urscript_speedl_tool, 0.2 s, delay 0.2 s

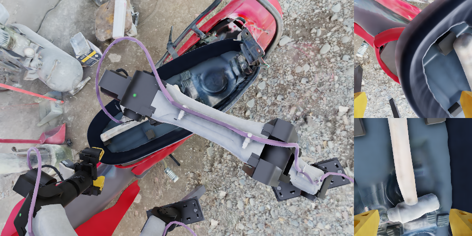R -219 518 156, -25 94 23, -28 -30 91, 66. L -442 552 -34, -4 91 42, 21 -40 89, 89. Camera 1317, -29 94 19, 95 30 0

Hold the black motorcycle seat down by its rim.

speedl(in_tool([0.025, 0.005, 0.015, 0.00, 0.00, -0.11]), a=5) # right
rq_move(77) # right
speedl(in_tool([0.000, 0.000, 0.000, 0.00, 0.00, 0.00]), a=5) # left
rq_move(14) # left
